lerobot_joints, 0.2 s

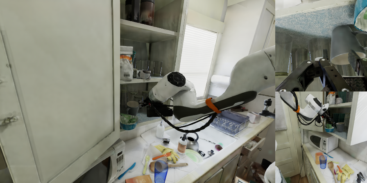R joints -28 -16 33 -132 -45 156 77, 621 40 665, 67 -34 -65, 51 86 8, 42. Camera 225 563 943, 64 -72 -26, -74 -67 5
{"j1.pos": -27.6, "j2.pos": -15.6, "j3.pos": 33.2, "j4.pos": -131.9, "j5.pos": -45.5, "j6.pos": 156.2, "j7.pos": 76.7, "grip.pos": 48}

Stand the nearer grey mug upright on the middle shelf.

{"j1.pos": -37.7, "j2.pos": -6.3, "j3.pos": 38.7, "j4.pos": -124.5, "j5.pos": -66.8, "j6.pos": 162.0, "j7.pos": 96.6, "grip.pos": 38}
